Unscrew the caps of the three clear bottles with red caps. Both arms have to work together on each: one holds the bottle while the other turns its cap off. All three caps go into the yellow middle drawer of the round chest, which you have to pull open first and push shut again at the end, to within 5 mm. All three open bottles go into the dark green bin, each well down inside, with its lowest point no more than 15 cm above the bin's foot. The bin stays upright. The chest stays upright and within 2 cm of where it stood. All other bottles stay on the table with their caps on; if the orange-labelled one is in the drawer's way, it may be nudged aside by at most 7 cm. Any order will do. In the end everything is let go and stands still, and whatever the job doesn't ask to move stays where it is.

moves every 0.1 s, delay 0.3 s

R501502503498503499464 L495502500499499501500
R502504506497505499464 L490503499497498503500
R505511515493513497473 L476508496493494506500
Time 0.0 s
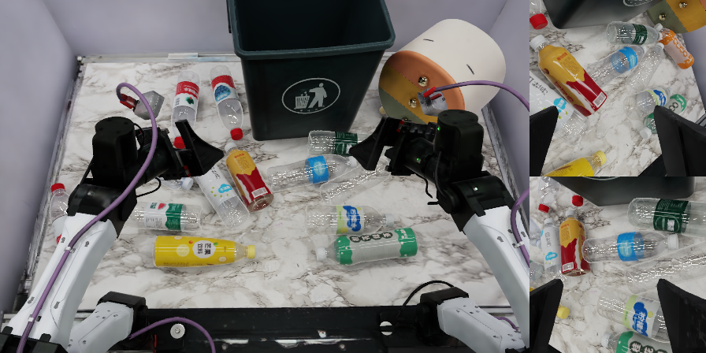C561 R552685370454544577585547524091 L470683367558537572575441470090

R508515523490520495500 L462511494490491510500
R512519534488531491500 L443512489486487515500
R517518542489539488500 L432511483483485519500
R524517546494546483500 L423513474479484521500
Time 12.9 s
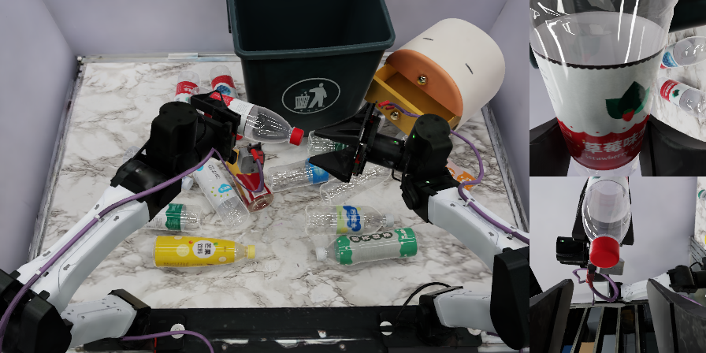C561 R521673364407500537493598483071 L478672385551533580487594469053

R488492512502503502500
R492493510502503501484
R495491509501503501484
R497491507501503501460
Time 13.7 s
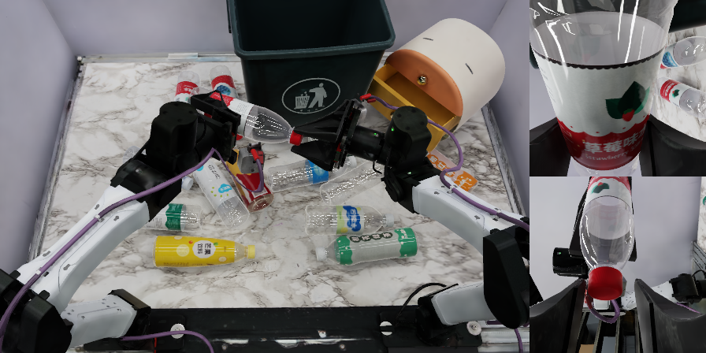C561 R513672368407500537493598483039 L478672385550533580486594469053

R500496505500502501485
R500496504
R500496504
R500496501509502497490
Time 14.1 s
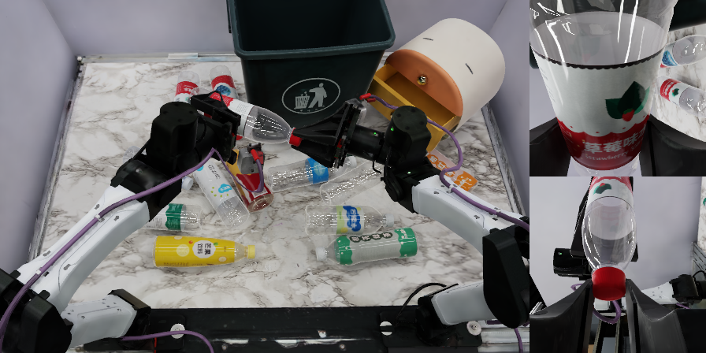C561 R513672368407499537493598483030 L478672385550534580486594469053

R499496499518502494490
R499496499537502486490
R500496498554502479490
R501495497566502474490
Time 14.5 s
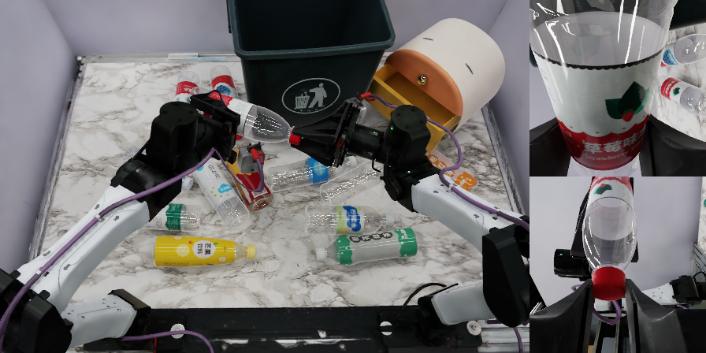C561 R513671368407499537493599485030 L478672385550533580486594470053

R502495495573502471490 L503500498
R502495494575502470490 L503500498
R501495494576502470490 L502500498
R501497494576501469490 L502500498
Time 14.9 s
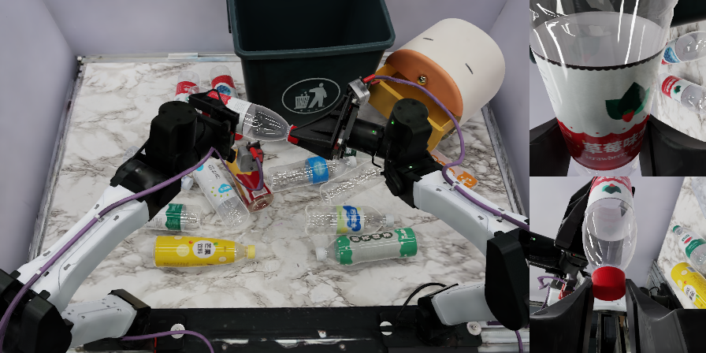C561 R513671369407499538509596526030 L477672385549533581487594470053

R501497494576501469490 L502500498
R502498493576501468490 L502500498
R502499493576501468490 L502500498
R503500492577500468490 L503500498
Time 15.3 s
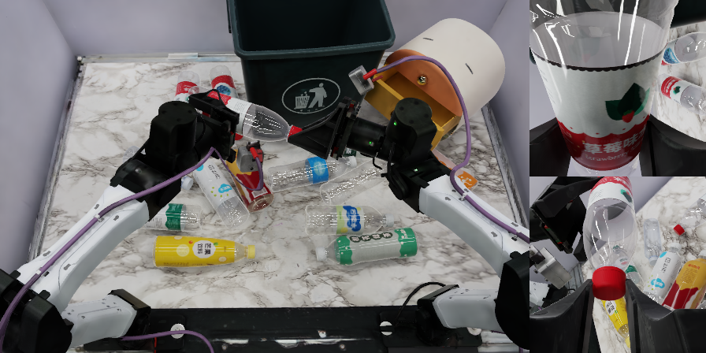C561 R513669369408499539532554578030 L477672385549533581487594470053

R504502491577500469490 L504501498
R505503492566499473490 L505501498
R505504494555500477490 L504501498
R509504495537500485490 L502500499
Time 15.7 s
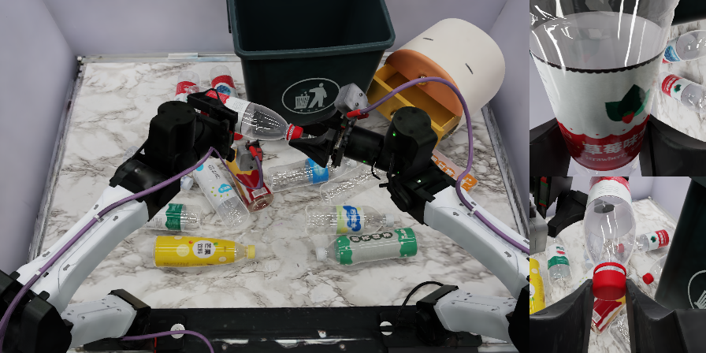C561 R513668367408499539539484591030 L476671386548532581488594470053

R513504494524500491490
R518503491514500495490
R521503490509499497490
R521504490506499498490 L496500502
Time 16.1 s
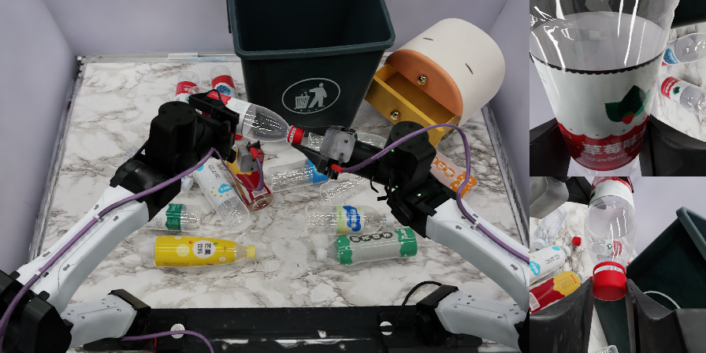C561 R513668366407500538530438572030 L477671385549533581487594469053

R520504492504499498490 L494500503
R512506491502498498490 L494500503500497501490
R505513490500496497490 L494498504501496500490
R501518491498496496490 L494496504501497500490
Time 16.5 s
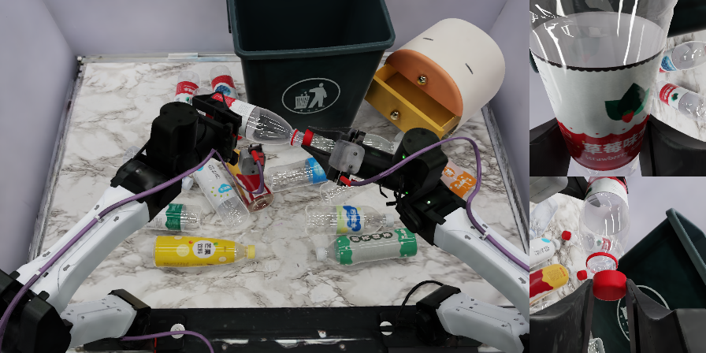C561 R518666365408498540530431566030 L479672384552533578487594469053

R501519491497496496490 L495496504502497500490
R500519491497496496490 L496496503502497500490
R501519491497496497490 L497496503
R500517492497496497490 L498496503
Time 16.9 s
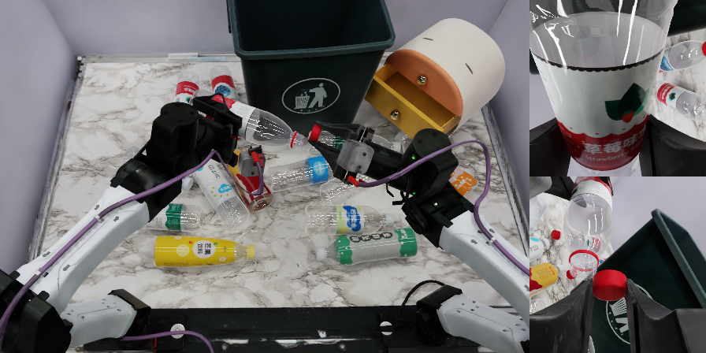C561 R521663365409496541532429563030 L479673384552535578486594468053

R500511494498497498490 L499496502
R500504498 L500496501
L500496501
L501496501
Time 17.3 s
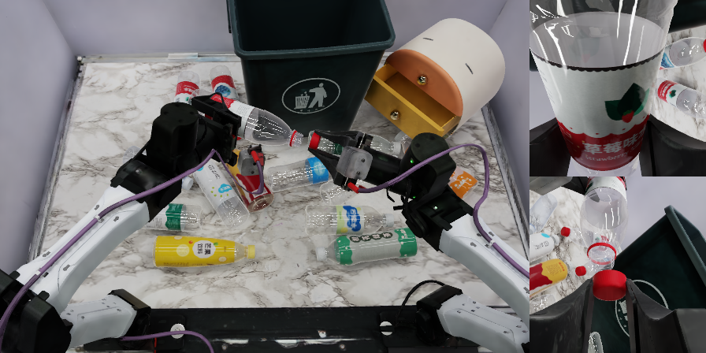C561 R520668363408499538528430565030 L478673384551535579486594468053

L501497501
L501498501
hold
hold
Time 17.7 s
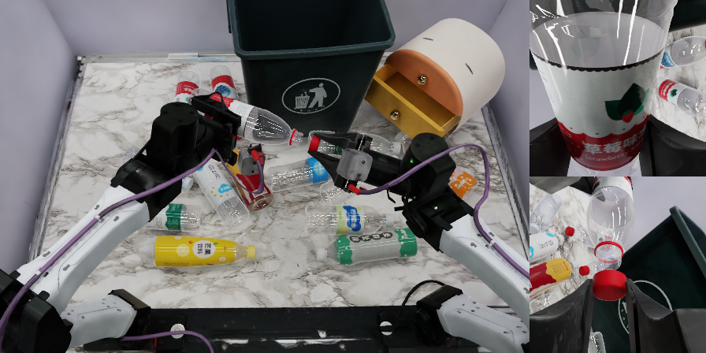C561 R520668362407500537526430566030 L478672384551534579486594469053

hold
hold
R502500504497502501490
R504500507494504501490
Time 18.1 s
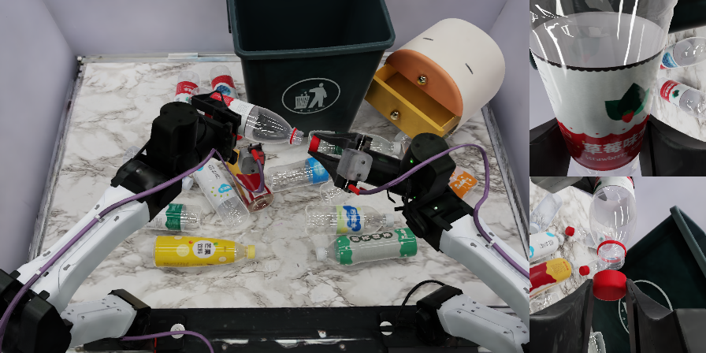C561 R520668362407500537526430566030 L478672385551533580487594469053

R510502516485509502490
R515503524476514503490
R525503535466523505490
R532503543458530507490
R540508546453537509490
R545513546450541511490
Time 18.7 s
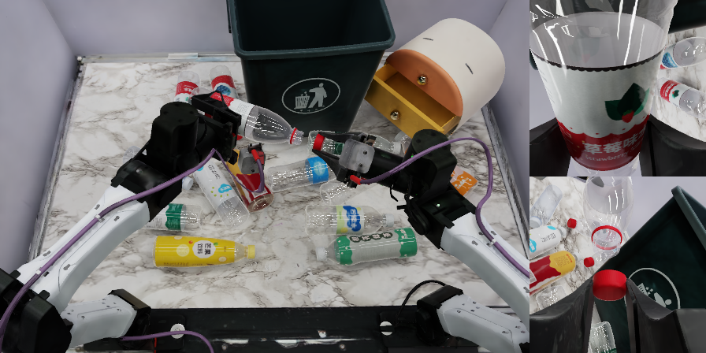C561 R523670366410504543532438572030 L478672385551533580487594469053

R550518542450545513490
R554519538451547514490
R558519534455550514490
R560518531459552514490
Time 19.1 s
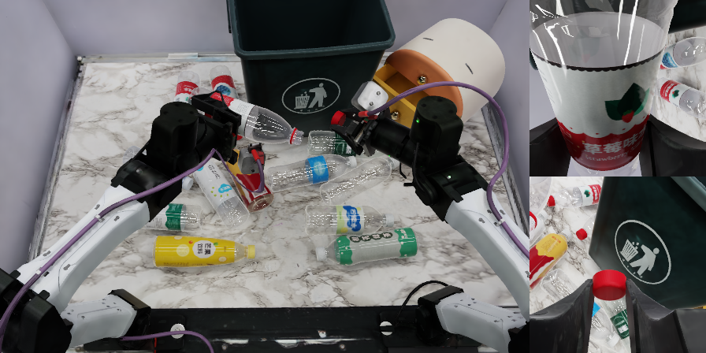C561 R535670379427519566560471575030 L478672385551533580487594469053

R562519528463555513490
R565519525466556512490
R568520523471558511490
R571520521474560509490
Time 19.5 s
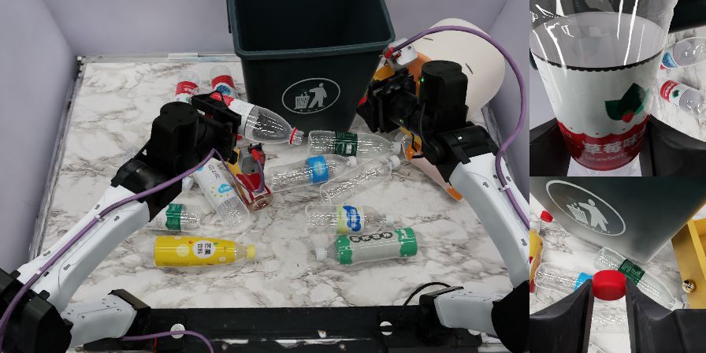C561 R551675391458543580589505545030 L478672385551533580487594469053

R573523519479561507490
R574525518482561504490
R568531515487554501490
R562534512490547499490
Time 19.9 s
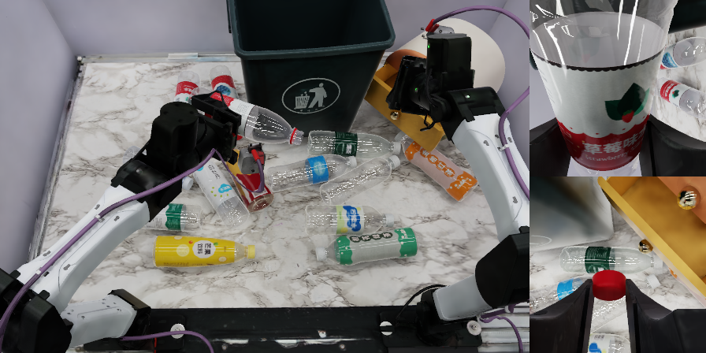C561 R571681399495564577597520490030 L478672385551533580487594469053

R543533508495533498490
R528528508499521498490
R516521508502512498490
R510521508502507498490
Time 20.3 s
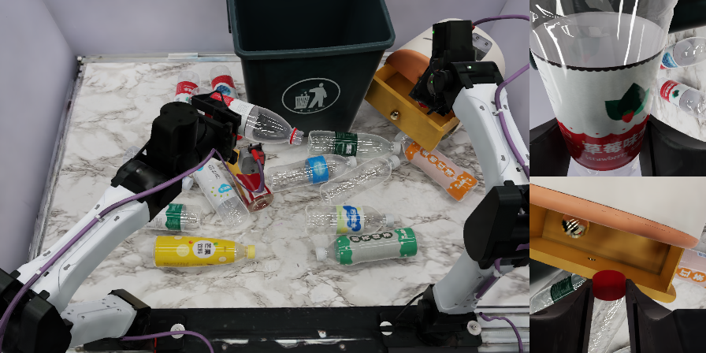C561 R589692404527576560580516443030 L478672385551533580487594469053

R508519509502505498490
R507516510502504497490
R506511509502504497490
R506507507502504497490
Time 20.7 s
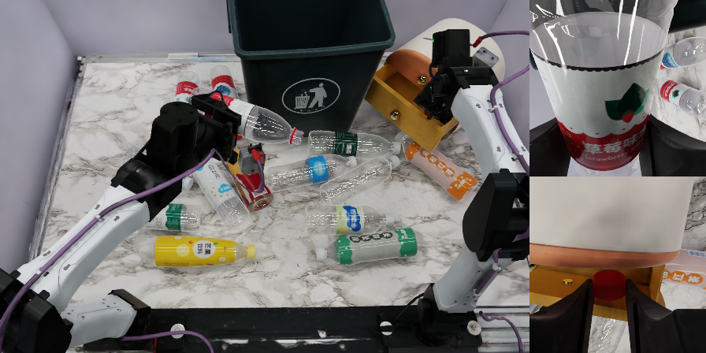C561 R594699404534577555573515434030 L478672385551533580487594469053

R505504506501504497514
R505503505501503498513
R505503504501503498512
R505503503500503498500
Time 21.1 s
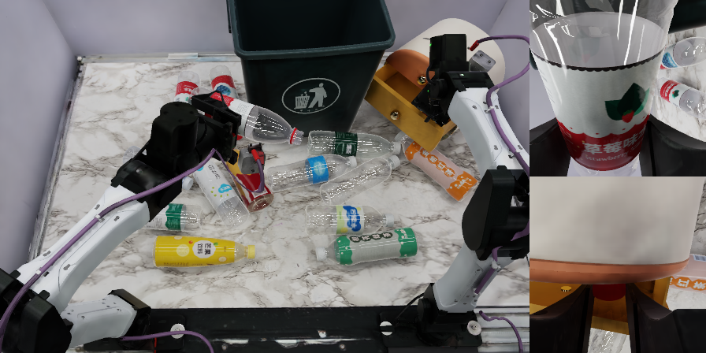C561 R594702405534576555573516434030 L478672385551533580487594469053

R504503503500503498500
R503503501499502498500
R502501501
R501498501
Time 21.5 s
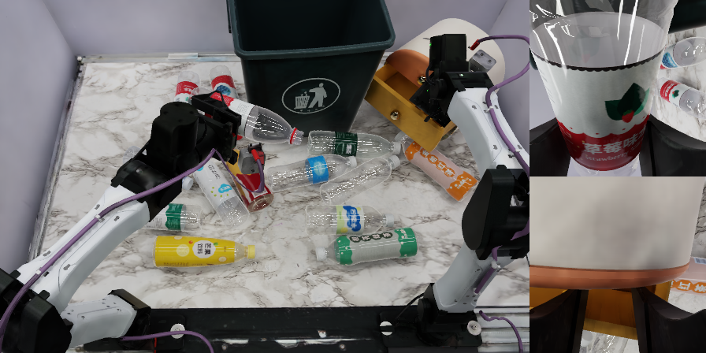C561 R595702406535575556572516433042 L478672385551533580487594469053

R500497501
R499492500
R498487499
R496472496
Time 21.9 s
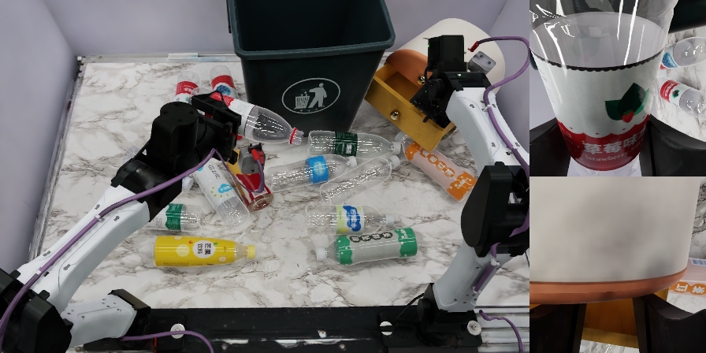C561 R596703406538575554571514431042 L478672385551533580487594469053

R495459492
R485450481506502502500
R474449469510503504500
R457453453518505509500
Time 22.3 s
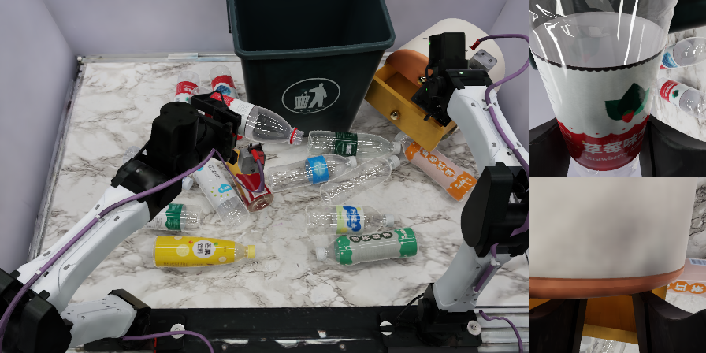C561 R596700407538575555571514431042 L478672385551533580487594469052

R447452444526506513500
R445460441532507520523
R445464448537507526523
R445470455540506535517
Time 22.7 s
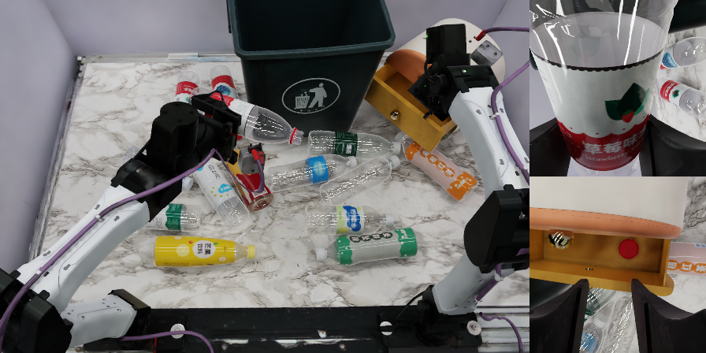C561 R588688400537570562569524432042 L478672385551533580487594469052

R443473458541504542500
R440474461539500549500
R438473463537496554500
R435472468531493555500
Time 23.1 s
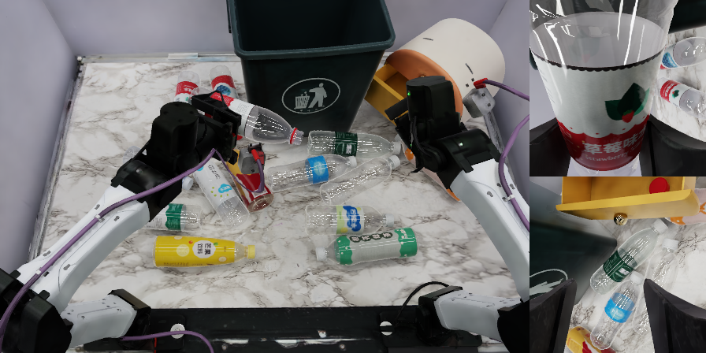C561 R569680381524554581558559444065 L478672385551533580487594469052

R433474472525490555500
R437474483518491545500
R443477492512494536500
R456479501508498524500
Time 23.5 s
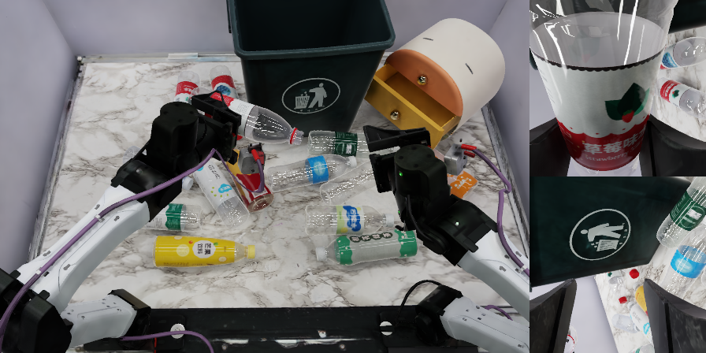C561 R549678368498530595525592471065 L478672385551533580487594469052

R466484505505500515500
R479487506504501509500
R485485505503500506500
R490482502504500505500
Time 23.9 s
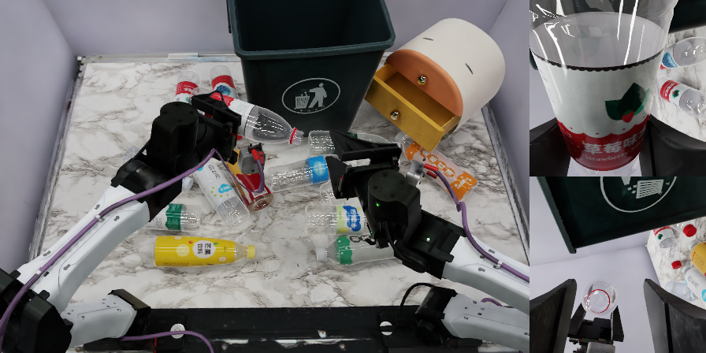C561 R531675365484518597498598481065 L478672385551533580487594469052

R493482500503499504500
R494486498503498503500
R495489498502498503500
R495489498502497502500
